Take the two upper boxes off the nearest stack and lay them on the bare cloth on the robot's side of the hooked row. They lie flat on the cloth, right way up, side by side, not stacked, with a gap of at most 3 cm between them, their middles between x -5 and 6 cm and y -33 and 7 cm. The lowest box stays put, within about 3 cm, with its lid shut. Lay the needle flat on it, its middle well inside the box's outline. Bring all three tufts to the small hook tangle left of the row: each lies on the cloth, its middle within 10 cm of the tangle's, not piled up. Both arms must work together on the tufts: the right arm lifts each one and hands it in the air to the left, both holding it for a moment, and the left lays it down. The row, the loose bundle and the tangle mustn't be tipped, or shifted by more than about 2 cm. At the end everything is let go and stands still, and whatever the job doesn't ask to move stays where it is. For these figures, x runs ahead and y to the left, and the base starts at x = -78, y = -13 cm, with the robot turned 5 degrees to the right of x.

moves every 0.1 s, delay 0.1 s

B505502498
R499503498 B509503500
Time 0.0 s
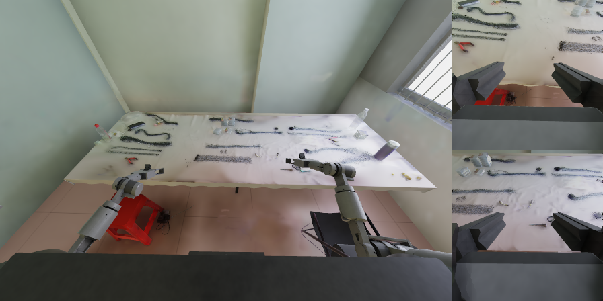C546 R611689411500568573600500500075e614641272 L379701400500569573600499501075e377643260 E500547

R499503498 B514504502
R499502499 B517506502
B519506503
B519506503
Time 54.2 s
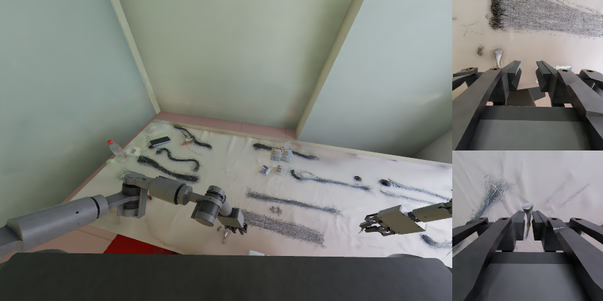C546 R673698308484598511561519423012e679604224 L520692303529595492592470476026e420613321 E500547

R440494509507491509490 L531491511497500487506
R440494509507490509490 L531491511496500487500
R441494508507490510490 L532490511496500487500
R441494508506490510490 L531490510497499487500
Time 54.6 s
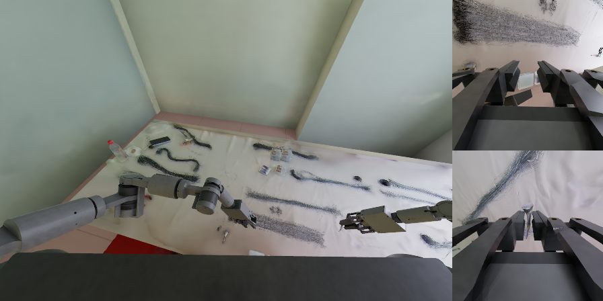C546 R647695311468593517568535436012e672610221 L534688308548587487584450477030e417614321 E500547

R441494509506490509490 L531491510497499486500
R440493509507491509490 L531491510496500487500
R440493509507491509490e478519503 L528491509497500488505
R441493509507490509490 L526491508497499489505
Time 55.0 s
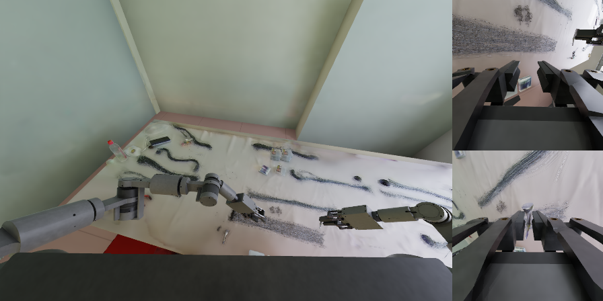C546 R625693314455587520571549449012e667616222 L545685313562577484574436480030e415616320 E500547

R440493509507490510490 L521493506497499491500
R440494508507490510490 L517494506498500493500
R441493508507490509490 L512496504498500495500
R441493509506491509490 L508497502498500497500
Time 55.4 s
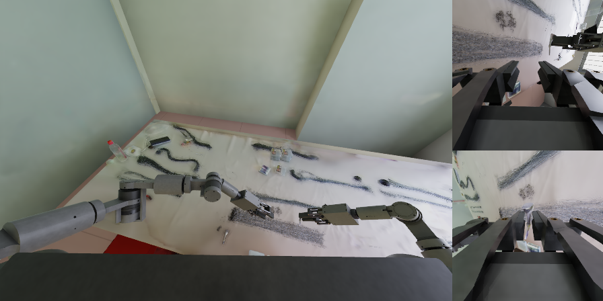C546 R596691318438576521569565469012e657625226 L555682316573566481564425483033e417617318 E500547

R446493509506492509490 L509502500e507495502
R451494507506492508490 L511507498
R465496505504494505490 L514510496
R477496504502497504490 L516512495
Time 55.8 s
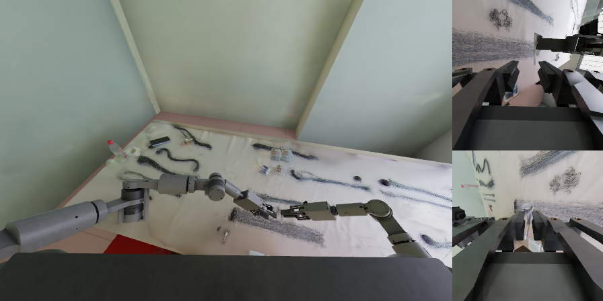C546 R576689321428567519565574483012e649631231 L558684316574564481562423484033e420616318 E500547

R489498502 L516511495
R497499500 L516511495e518494496
L513510496e516493498
L511507498
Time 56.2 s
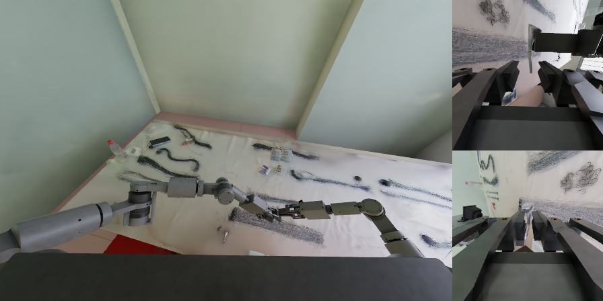C546 R570688322425564518562577486012e646633232 L565689314574564480562423484033e428615315 E500547

L506503499500499500467
L502500499500499500467
L500499499501501500479
hold
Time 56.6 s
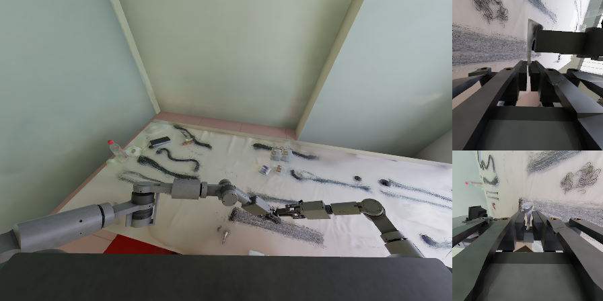C546 R570688323425564518562577486011e646633232 L568692314574564481563423485004e432614313 E500547

hold
hold
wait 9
R500499500500500500530
R500499500500500500530
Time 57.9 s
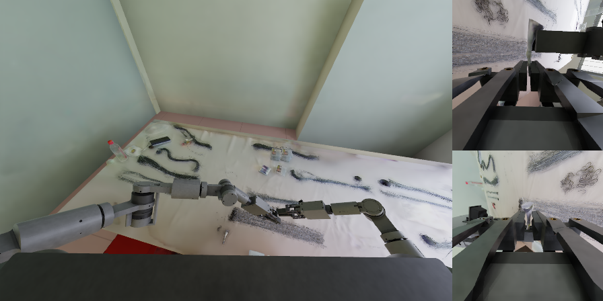C546 R570688323425564518562577486010e646633232 L568692314574564481562423484004e432614313 E500547

R500499500500500500526
R500500500500499500508
R507493498
R515487497 Le500493507
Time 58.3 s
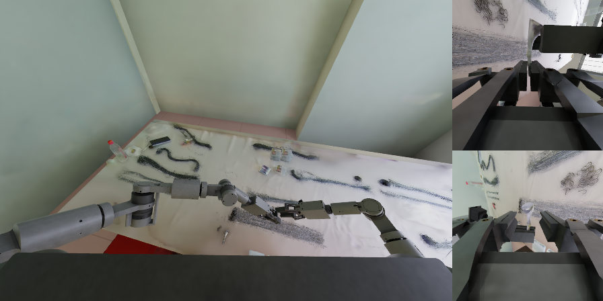C546 R570687323425563518562577486039e647632232 L568692314574564481562423484004e431613314 E500547

R530483492499503498500 L491501498500499502496e493491513
R541481486497505498500 L483502496501500505496
R549494478494511496500 L465507493503501510496
R554506473491516494500 L453508488504500513496
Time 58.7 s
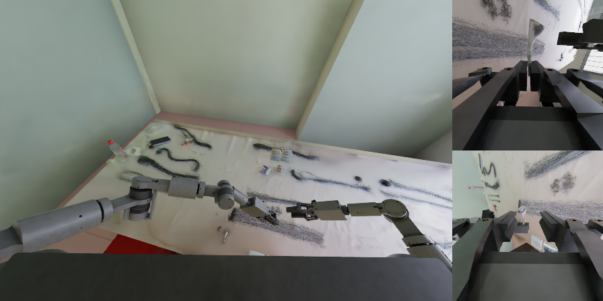C546 R584681319428566521563575480039e654626225 L563691311571568481566427485004e428612318 E500547

R554510470489517493506 L445510487505501515496
R554511471489518493506 L442511485505501516496
R553512470490518493507 L441511484505501516496
R553512470490518493500 L440512484504501517496
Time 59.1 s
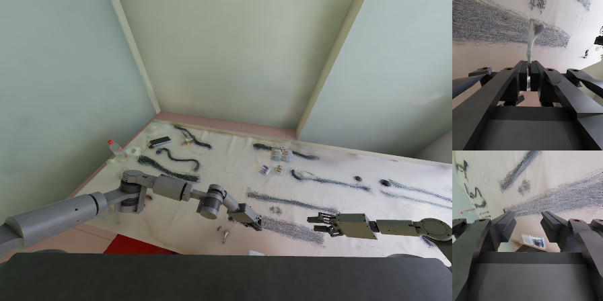C546 R607684306441576527560564452044e657614208 L540694305553583486581445480004e419611323 E500547

R553512470490518493505 L440511483503501517496e490503500
R553512470489518493500 L440511482503501517496e492506497
R553511470489518493505 L439512481503500517496
R553511471490517493500 L440511482504501517496
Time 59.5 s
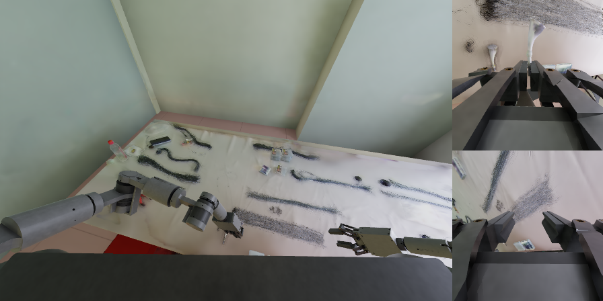C546 R630690293458586529548548427048e655604195 L514699299531595492592468477004e415613323 E500547

R553512471490517493506 L440514482504501517496
R553511471490518493505 L441516482503501517496e499510490
R553511471490518493506 L453528485502501513496e497515485
R553511470489518493500 L465539487501500510496
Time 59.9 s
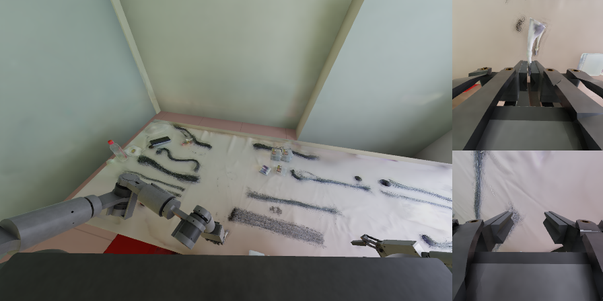C546 R652695281474594524530531410053e655598190 L490705293507600498597493475004e414615320 E500547

R553511470489518494505 L481535492500500505496
R553511471490517494500 L494528495
R552511472490517493505 L496520497
R552511472490517493500e505506508 L496514497
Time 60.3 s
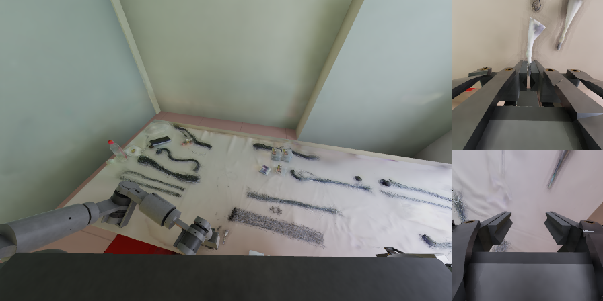C546 R676700269489598514504515401057e656596190 L484718292501600499597499476004e413620316 E500547

R546516475491515494505e504510511 L497508497500500501523
R539520479492514495500 L497503497500500501523
R522519489495507497500 L497502497499501501519
R507517497499502499500 L497502497499501501505
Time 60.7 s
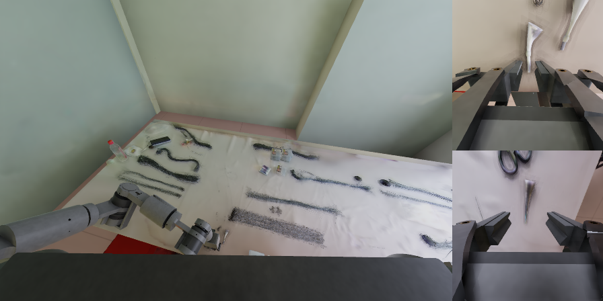C546 R694706258499600503483502401060e658599193 L484721292501600499597499476022e413620315 E500547

R502509499 L497494498
R501502500 L497485499
L500473501
L501463503e501493507
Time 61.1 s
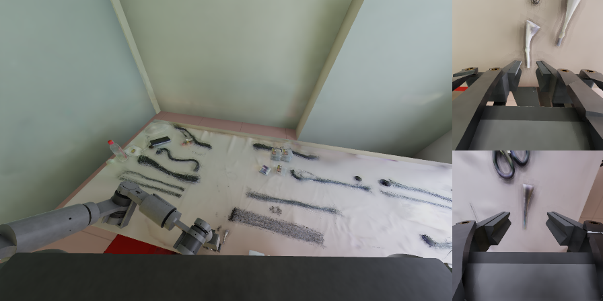C546 R696710257500600501481501402060e658601195 L484718290501600499597499475025e413620316 E500547

L503462506e503493507
L504464506
L504474505
L503484504
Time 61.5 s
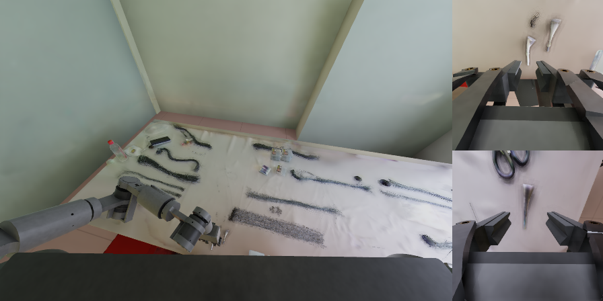C546 R696710257500600501481501402060e658601195 L485701293501600499597499475025e414616320 E500547

L500493501
hold
hold
hold
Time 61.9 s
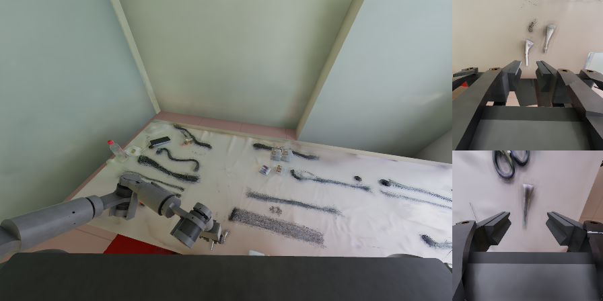C546 R696710257500600501482501402060e658601195 L486698294501600499597499475025e415614321 E500547

hold
hold
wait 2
R505502500500503500488
R511504500500505500488
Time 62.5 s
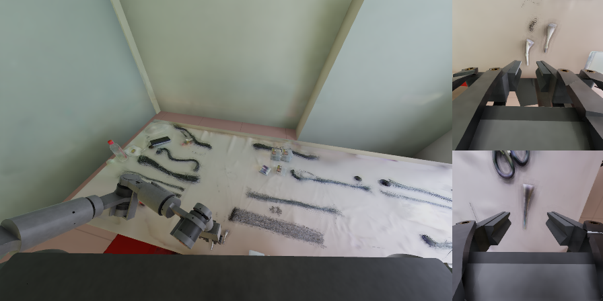C546 R696711257500600501481501402059e658601195 L485698294500600499597499475025e415614321 E500547

R514507500500506500477
R514510500500507500487
R508512500500504500492
R502513500
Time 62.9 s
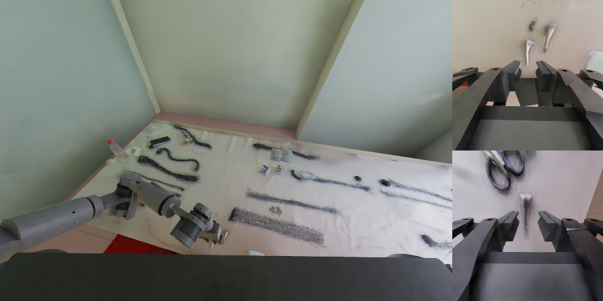C546 R701715256500600501472501404033e659604198 L485698294500600499597499475025e415614321 E500547

R500511501
R500510501
R500505500500500500466
R500501500500500500466
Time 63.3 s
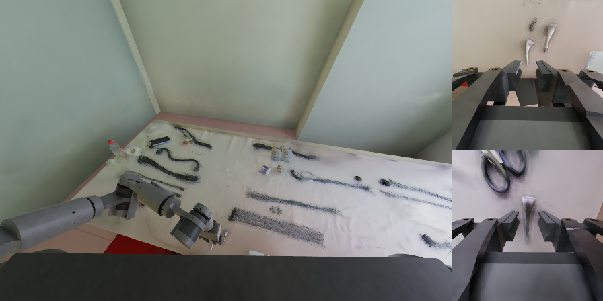C546 R702719257500600501472501404033e659606200 L485698294500600499597499475025e415614321 E500547

R500500500500500500478
R500499500500500500487
R500499500500500500487
R500500500500500500487
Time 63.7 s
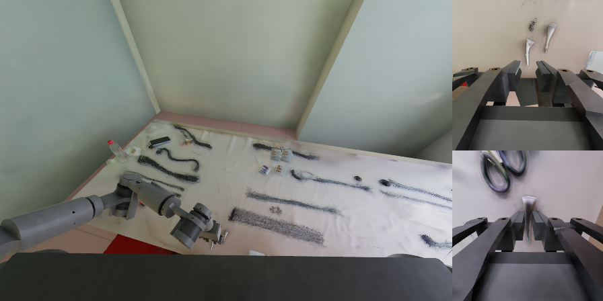C546 R702719257500600501472501404013e659606200 L485698294500600499597499475025e415614321 E500547

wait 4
R500490500 L504499501500500498500
R500480500 L508498503500500497500
R495466502501499501490 L514496505499500495500
R490455505502497501490 L519495506498500494500
R473462513504491503490 L525494509498499492500
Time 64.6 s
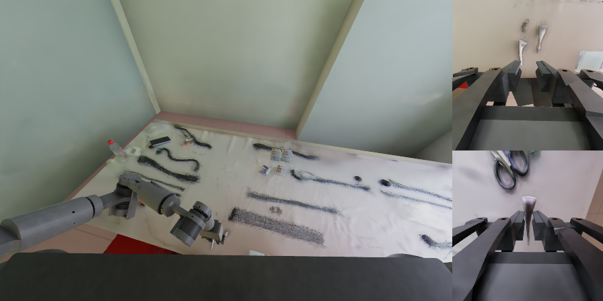C546 R700709258500600503474503404013e659602197 L490697294506600497596493475025e415614321 E500547

R457472520507486505490 L530493510498500490500
R450483523509484505490 L532492511497500489500
R447492526510483505490 L534491511497499488500
R446495526510483506490 L534492512498500488505
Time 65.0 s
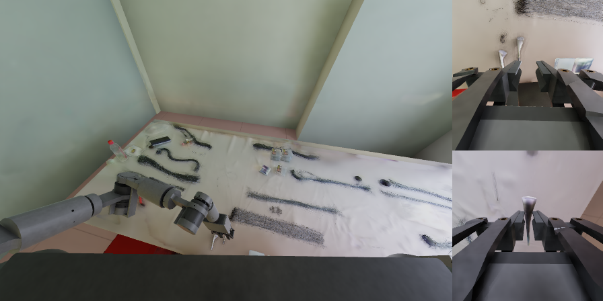C546 R682698267491599513495512401013e656597191 L504694298522597493594477476025e413614323 E500547

R446495526509483506490e485510498 L534492512497500488505
R446495526509484506490e486512501 L535491512497499488505e497506495
R446494528510484506490 L535492511497499489500e499507493
R446494527510483506490 L534492510497500489500
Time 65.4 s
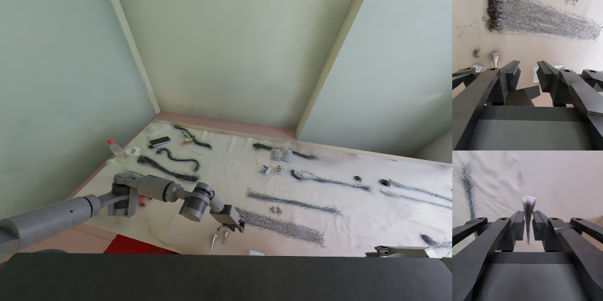C546 R659696278478595522519527406013e651601190 L519690305539592490589460477029e410615322 E500547

R446494527510483506490 L534491511497500488500
R445494527509483506490 L534491511497499488500
R446494527509483506490 L535492511497500488500
R446494527510483506490 L535492511497500488505
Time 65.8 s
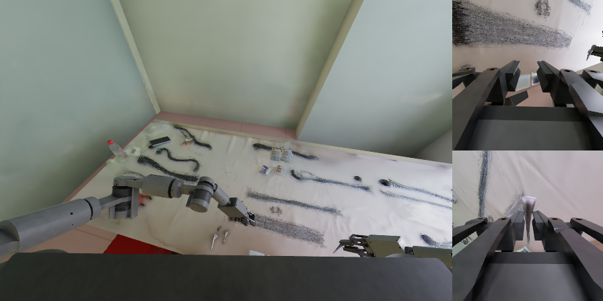C546 R635694290463589528540542419013e649607194 L534687310555583486580444479029e411616321 E500547

R446494527510483506490 L534491511497499488505
R445494527510483506490 L532492509497500489505
R446494528510483506490 L529492508497500490500
R446494528509483506490 L524493507497499492500
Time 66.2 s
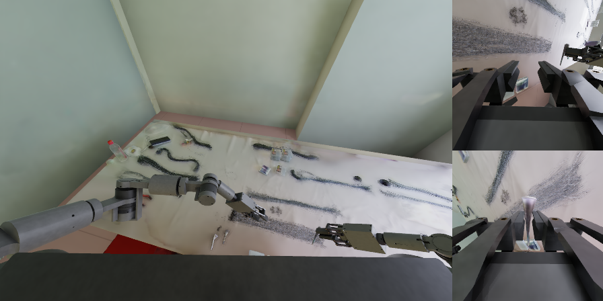C546 R611692302448580529555558440013e648615202 L548684314568571483569430481032e414617319 E500547

R446493527509483506490 L519495506498499494500
R446493527510483506490 L514496504499500496500
R446493527510483506490 L510496503499500497500
R450494525509485505490 L510502500
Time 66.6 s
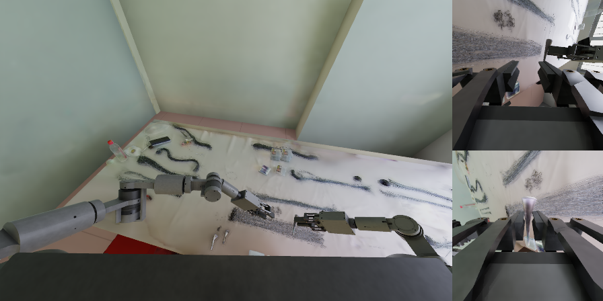C546 R591690313436572526562569462013e647625215 L555682316573565481563424483033e417617318 E500547

R455494523508486505490 L511508497
R468495517506490504490 L513510496
R479496512504494502490 L515511496e517494498
R490499505501497501490 L516512496e519493498
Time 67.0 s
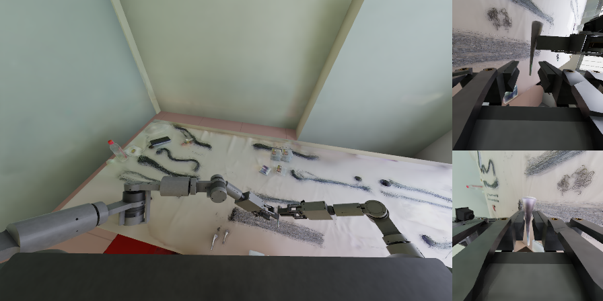C546 R571687323426564520562577485013e644633230 L561686315574564481562423484033e423616316 E500547

L516511497
L513509496
L511507496
L506504498500500500467
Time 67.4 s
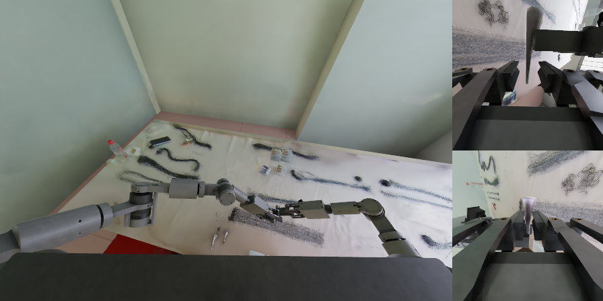C546 R570688323425564519562577486013e643634232 L566690314574564481562423484033e430615314 E500547

L502500499500500500467
L500499499500500500479
L500499500500500500495
L500500500500500500495
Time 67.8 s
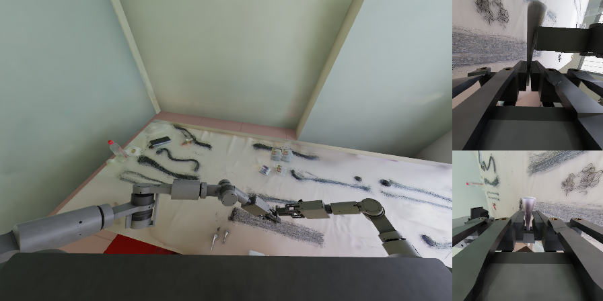C546 R570688323425564519562577486012e643634232 L568692314574564481562423484005e431614313 E500547

L500500500500500500495
Le500496504
hold
hold
hold
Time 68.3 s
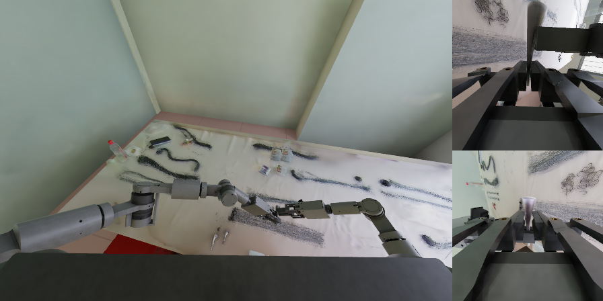C546 R570688323425564519562577486012e643634232 L568692314574564481562423484006e432614313 E500547

hold
hold
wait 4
R500499500500500500529
R500499500500500500529
